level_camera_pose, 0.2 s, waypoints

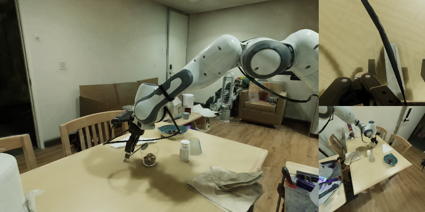R -136 430 791, -28 96 5, 18 1 98, 54. Camera 469, 0 24 97, 100 -1 0
R466607448472596505518501598054

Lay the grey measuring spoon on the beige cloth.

R464610447471596505516500599054
